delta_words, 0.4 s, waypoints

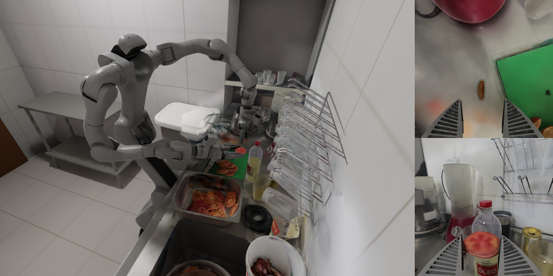R 172 663 844, 96 19 22, 22 3 -97, 60. L 249 786 1131, 1 100 -1, -59 0 -81, 68. Camera 878, 0 56 83, 100 0 0

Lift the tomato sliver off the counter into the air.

R right 1 down 2 near 17 cw 1 close 2 L right 2 down 14 tipaway 0 open 2
